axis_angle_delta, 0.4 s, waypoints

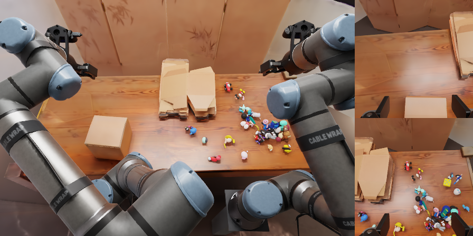R 374 -334 425, 47 2 -88, 2 -100 -1, 88. L 373 347 404, 44 -3 -90, -5 -100 1, 87. Camera -159 7 983, 53 0 -85, 1 -100 0

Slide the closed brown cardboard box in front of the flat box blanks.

left position: -0.8 5.1 -7.7; rotation: 0.27 0.26 -0.93 29.7
